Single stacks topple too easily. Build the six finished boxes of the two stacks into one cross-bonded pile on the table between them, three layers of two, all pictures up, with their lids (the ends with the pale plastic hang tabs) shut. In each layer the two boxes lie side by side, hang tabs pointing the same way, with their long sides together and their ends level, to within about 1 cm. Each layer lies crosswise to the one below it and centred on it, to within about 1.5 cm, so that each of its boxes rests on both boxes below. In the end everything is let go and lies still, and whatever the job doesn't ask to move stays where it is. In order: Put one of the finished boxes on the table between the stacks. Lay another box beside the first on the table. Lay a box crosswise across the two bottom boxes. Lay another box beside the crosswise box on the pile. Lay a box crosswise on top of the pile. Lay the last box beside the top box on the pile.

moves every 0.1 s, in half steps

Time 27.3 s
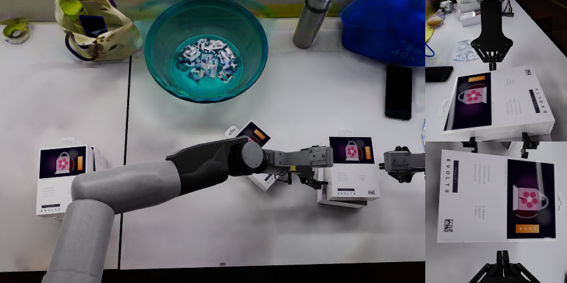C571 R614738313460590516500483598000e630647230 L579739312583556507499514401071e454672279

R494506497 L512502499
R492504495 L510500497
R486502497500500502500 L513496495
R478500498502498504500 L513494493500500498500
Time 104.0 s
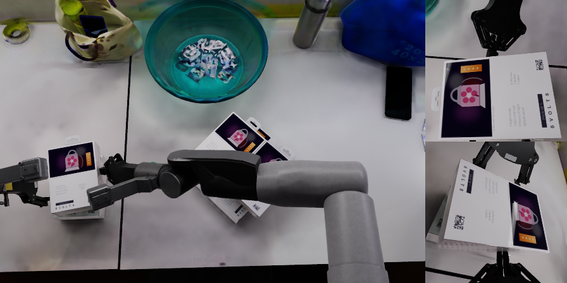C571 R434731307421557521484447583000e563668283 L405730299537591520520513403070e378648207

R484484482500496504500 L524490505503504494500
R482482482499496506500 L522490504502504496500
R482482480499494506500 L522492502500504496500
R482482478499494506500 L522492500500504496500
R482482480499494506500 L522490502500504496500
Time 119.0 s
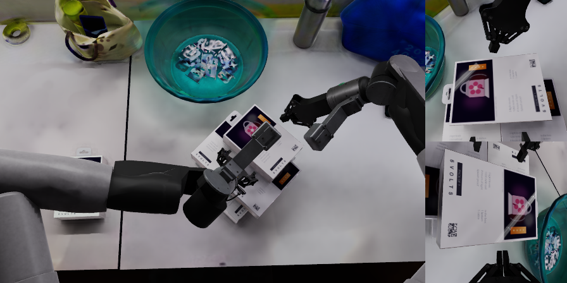C571 R548718339436577504439447558000e611646264 L522719310528585545572512432070e427643280

R509420511 L496416498
R505446509 L500444504
R502480504 L501476506
L500496500
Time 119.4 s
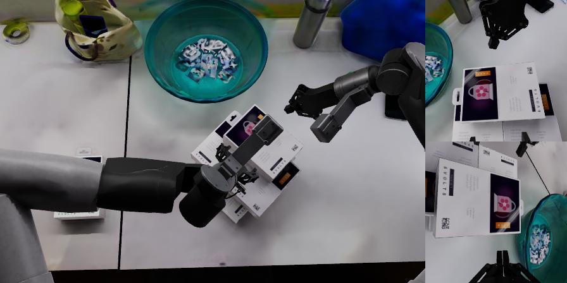C571 R549710341436577505439446558000e612643264 L522710310529584546572513432070e425638279

L500496500
L502496502
L502496502
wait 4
L500500502e500498500
L501498508500498498500e496498500
L500496520501498494500e492500497
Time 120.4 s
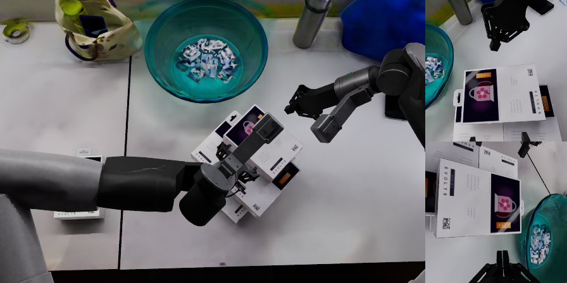C571 R549710340436577505439446558000e612643264 L522710311530584546572512432070e425638279

L501494532503498490500e485500494
L495492546505496488500e479498492
L493490552505496486500e477498490
L489486561508496485500e471498487
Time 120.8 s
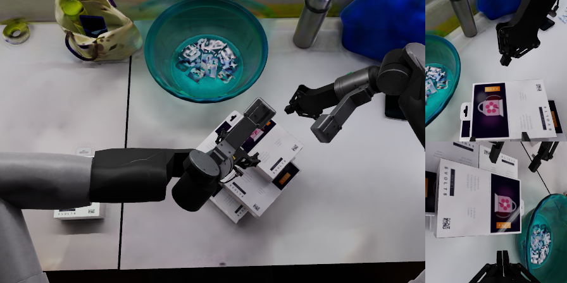C571 R549710340436577505439446558000e612643264 L523707320537579549573507433070e421638277

L485482567510498483500e469498485
L480478572512500483500e466498482
L472476577512500483500e464498480
L466474577514502483500e462498478
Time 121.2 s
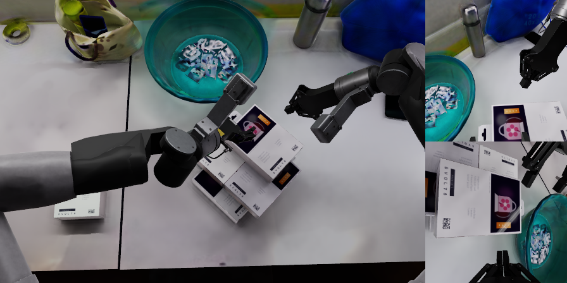C571 R549710340436577505439446558000e612643264 L520702334548568555573504431070e414637273

L458474576516506486500e460498476
L450474571517508490500e459498473
L439476568517510492500e459500472
L433480559517512494500e457500467
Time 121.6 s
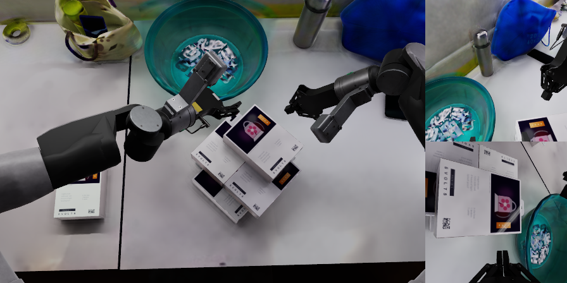C571 R549710340436577505439446558000e612643264 L512696347559557558566507426070e406637268

L420488552516514500500e457500465
L416496537514516503500e460500464
L407506528511518507500e460502462
L398518515509520511500e460502460
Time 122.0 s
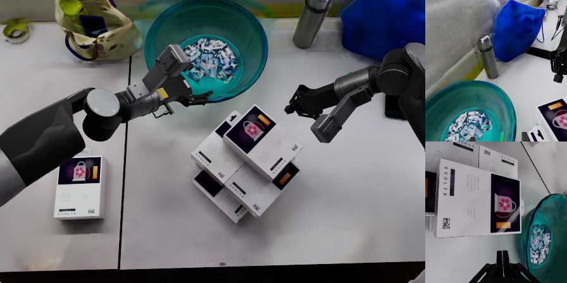C571 R549710340436577505439446558000e612643264 L496695353566553553554517417070e398637261

L389528504506518515500e462502458
L380540491502518520500e462504456
L376550479498520522500e466504456
L369556468495520524500e468504456
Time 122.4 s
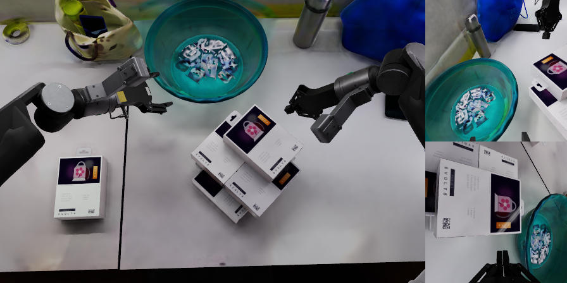C571 R549710340436577505439446558000e612643264 L473704349565563543536524410070e391638253

L362564455491518527500e469506454
L359568443485516527500e473506455
L356568433481514526500e474506457
L355566426479514528500e478506457
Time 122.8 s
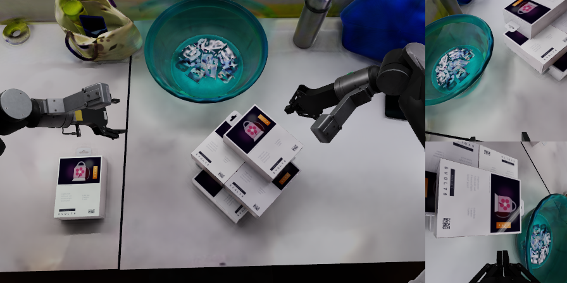C571 R549710340436577505439446558000e612643264 L445717336555579526518519404070e386639244

L360562421477512528500e480506460
L364556415477510526500e482506462
L373550412476508522500e484506462
L383542411476506520500e485506466
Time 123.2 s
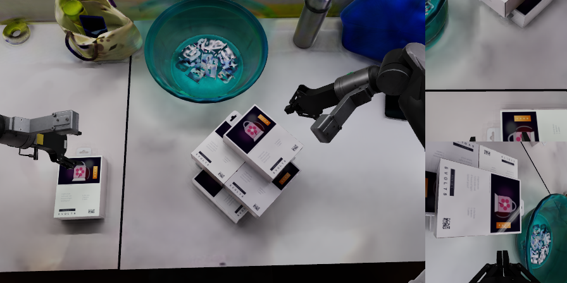C571 R549710340436577505439446558000e612643264 L418728318541591507507504400070e383641237

L394536414476504520500e489506469
L408528422478504516500e491506473
L425520434481502512500e492506479
L438516443485500510500e494504481
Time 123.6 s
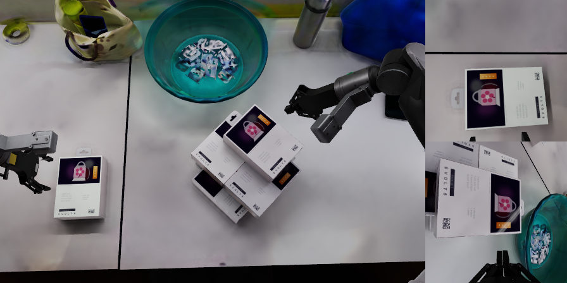C571 R549710340436577505439446558000e612643264 L402733305532595493505491401070e381641233

L456512457489502507500e495502487
L475506473491502505500e497502492
L489504489e498502498
L498502496
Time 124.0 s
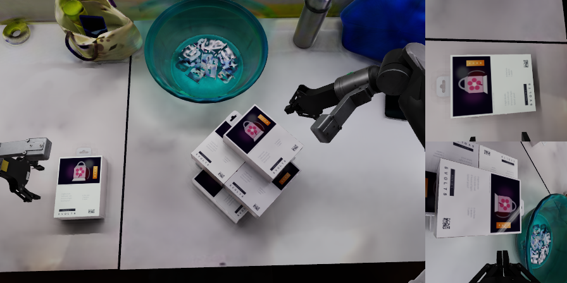C571 R549710340436577505439446558000e612643264 L396734299528595488504486401070e381642231

L498502496
hold
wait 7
R486498503500502502500e500500500
R451498505497504508500e491502509
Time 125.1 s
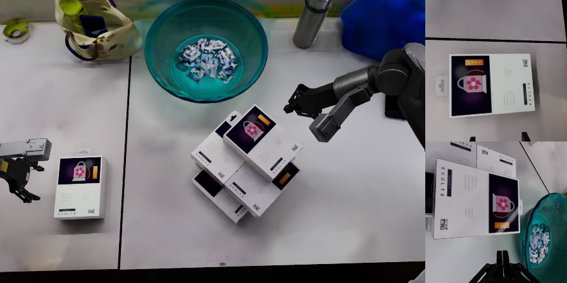C571 R547709341435576506441445559000e611643264 L396735299528595487505485401070e380642231

R401496506494506517500e480504522
R353498501491508525500e466508533
R322504493487512527500e455514542
R301510483481514528500e443518546
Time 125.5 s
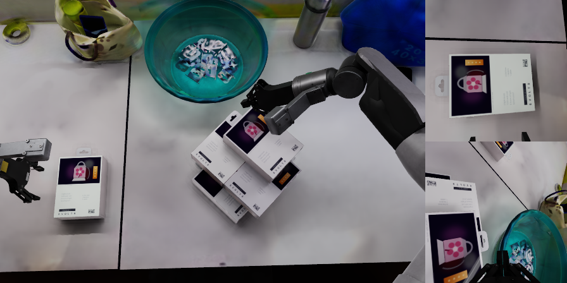C571 R517707343423563509458440568000e604645271 L396735299528595487505485401070e380642231

R290516472477516528500e432522551
R289526460475520524500e424524548
R295538442474522519500e419528546
R309552423474520513500e413532539
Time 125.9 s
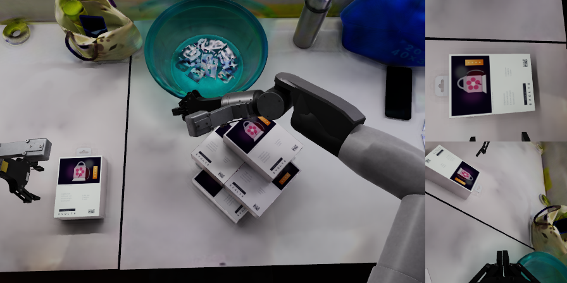C571 R476711338415551514482447583000e590649280 L396735299528595487505485401070e380642231

R329564409475520505500e412534535
R350570398476518497500e411534527
R375570386479514494500e416532519
R400566385483512490500e422530512
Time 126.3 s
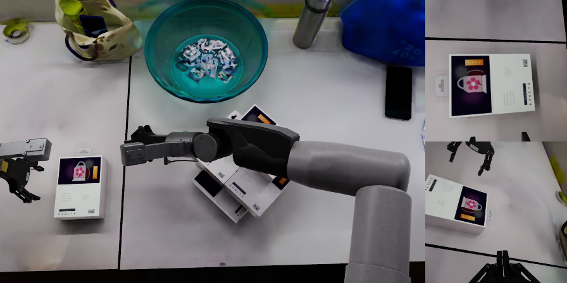C571 R448724320419555520495460592000e573655285 L396735299528595487505485401070e380642231

R425562392487508487500e431526507
R444550404491504487500e441522504
R464538424493502491500e458516502
R479522452496500496500e474510499
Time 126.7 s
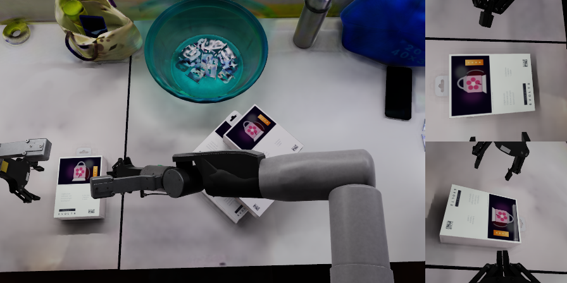C571 R438733304424562520496465594000e563659286 L396735299528595487505485401070e380642231

R492512477e490506499
R497506492
R498504496
R498504496
R500504498
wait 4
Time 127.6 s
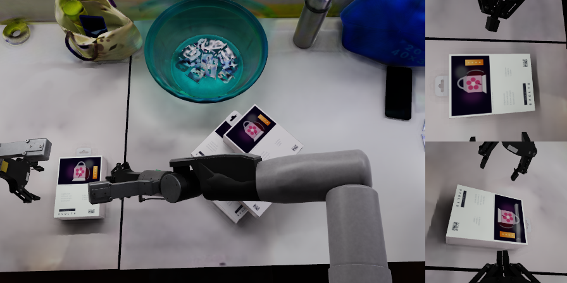C571 R438734302425563520496466594000e562660286 L396735299528595487505485401070e380642231

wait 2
R498512500 L502512500
R496524500 L506522501502498498500
R496530498 L506528501
R498530498498500498500 L506528499
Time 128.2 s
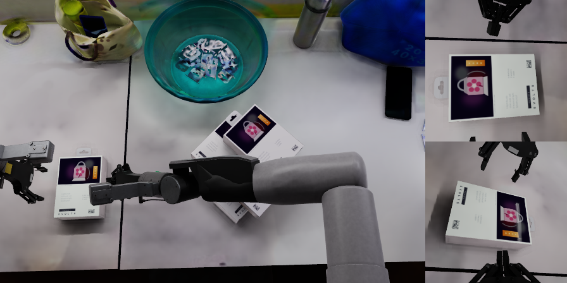C571 R437738302425563519496466594000e560662285 L397739299529595489505487401070e381643231

R498530500 L504528498
R496526500 L504524498
R496528498e497530492 L504526498
R496530498e499532492 L506528501
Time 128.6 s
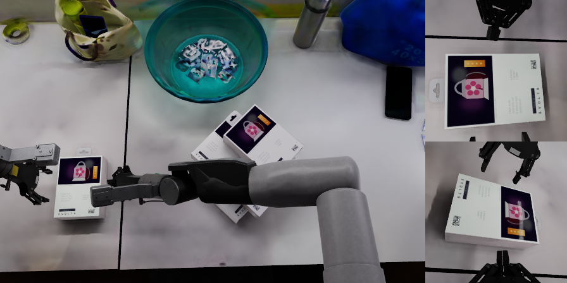C571 R437743302425563519495465594000e559665284 L398743299529595489505487401070e381644233

R498530498 L506530501
R496528500 L506530501
R494528497 L510530499
R494528497 L512528499
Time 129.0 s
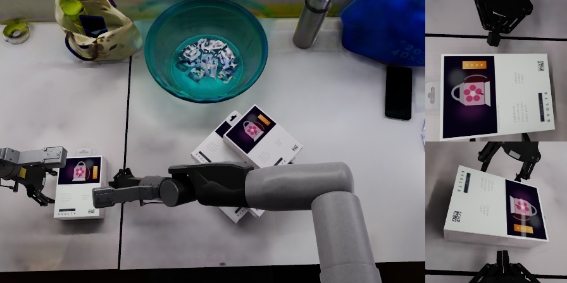C571 R436749302425563519495466594000e557670283 L400749299529595489505487401070e382645236

R496518498 L508518499
R498510500e503520492 L506510499
R496504500e503520492 L508506501
R496502502 L512504501
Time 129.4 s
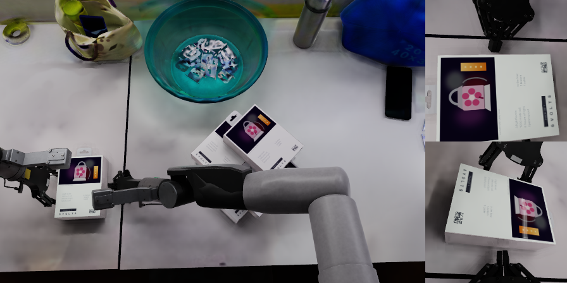C571 R435751302425563519495466594000e557673282 L401751299528595489505487401070e382645237

R496502502 L512502501
R490496499500500502500 L516498502
R483490494 L520498502500500496500
R481488494500498504500 L521496506
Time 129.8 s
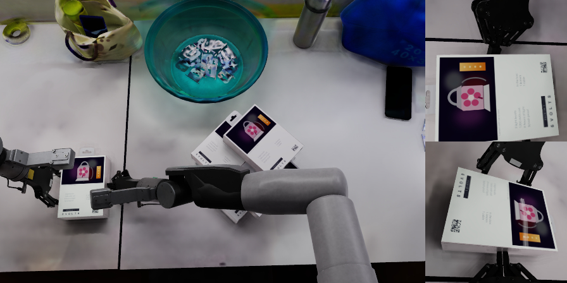C571 R434752302425564519495466594000e556674281 L403751299528595488506486401070e382645237

R479484490499496506500e497514494 L527494507503502494500
R479482488499496506500e501516494 L528494505501502494500
R481474486497498506500 L528484505501504494500
R481464486497498506500 L528474505501504494500
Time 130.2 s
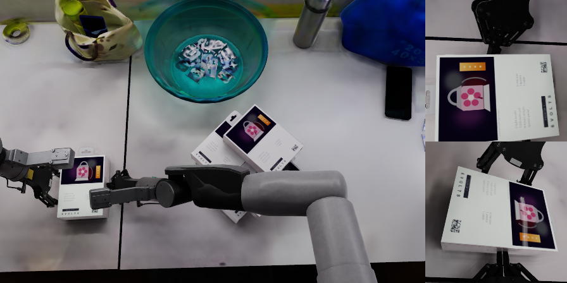C571 R434752302425564519495466594000e556675281 L403751299528595488506486401070e382645237

R483440490497498506500 L527452507503504494500
R481418492499498506500 L525434509503502494500
R480434496501498508500 L525452511503502494500
R481460494501496508500 L525478509503504494500
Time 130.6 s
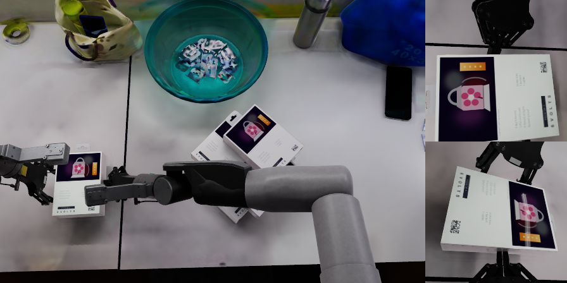C571 R434744302426564519495467594000e558672282 L403743299528595488506486401070e381643233

R481476488499496506500 L526490505503504494500
R481476488501496506500 L526490505503504494500
R481478490501498508500e500506498 L526490505503504494500
R481478490499498506500 L526492505501504494500
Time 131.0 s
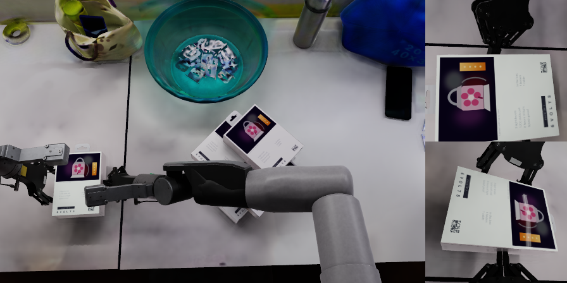C571 R434744302426564519495466594000e558672282 L403743299528595489506486401070e381643233

R483478488499498506500 L526492505501504494500
R483478490499496506500 L526492505501502494500
R481478490499496506500 L526492505501502494500
R481478490499498508500 L525492507501502494500
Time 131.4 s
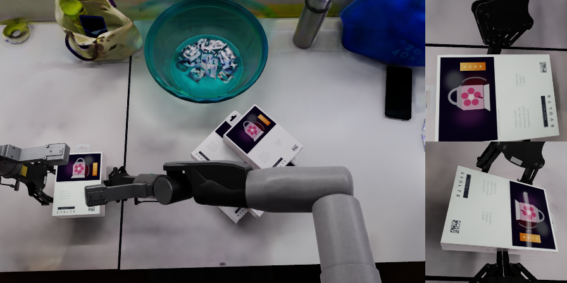C571 R434744302426564519495467594000e558672282 L403743299528595488506486401070e381643233

R481476490501498508500 L525492507503504494500
R481476490501498508500 L526492505503504494500
R481476488499496506500 L526492505501504494500
R481478488499496506500 L526492505501504494500
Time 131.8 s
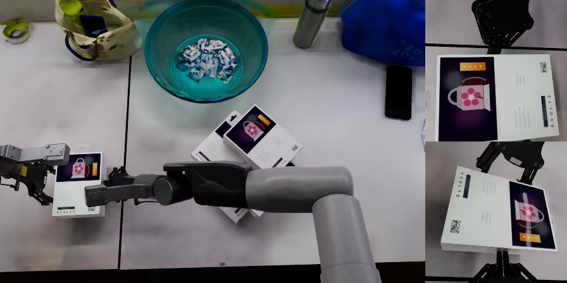C571 R434744302426564519495467594000e558672282 L403743299528595488506486401070e381643233

R481478490499496506500 L525492507501504494500
R481476492499498506500 L525492507503502494500
R481476492501498508500 L523492507503502494500
R481476490501498508500 L524492505501502494500
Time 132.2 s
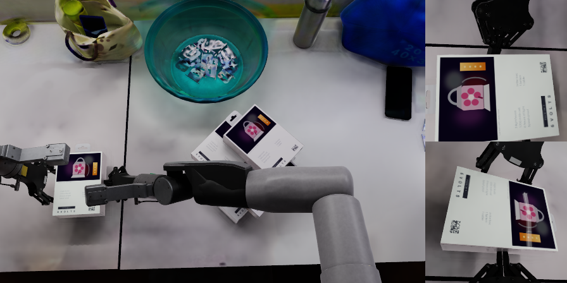C571 R434744302426564519495467594000e558672282 L403743299528595489506486401070e381643233

R481476488499496506500 L524492505501504494500
R481478488499496506500 L526492505501504494500
R481478490499498506500 L525492507501504494500
R481478490499498506500 L525492507501502494500
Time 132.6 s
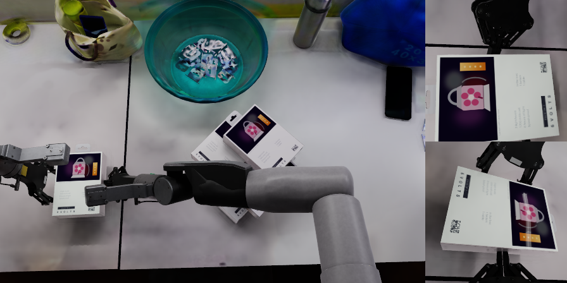C571 R434744302426564519495467594000e558672282 L403743299528595488506486401070e381643233

R481478490499496506500 L526492505501502494500
R481478490501496508500 L524492505503502494500
R479476490501498508500 L524492505503502494500
R481478488499498506500 L524492505501504494500
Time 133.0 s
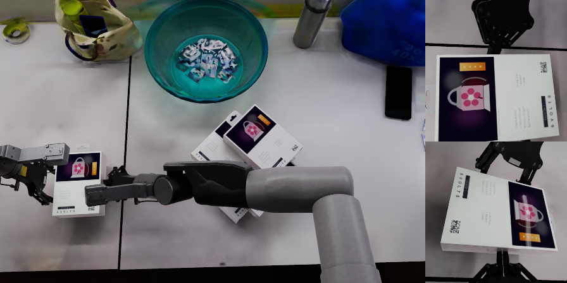C571 R434744302425564519495466594000e558672282 L403743299528595489507486401070e381643233

R481480488499496506500 L526492505501504494500
R481478488499496506500 L526492505501504494500
R481478490499496506500 L526492505501504494500
R481478490499498506500 L526492505501504494500
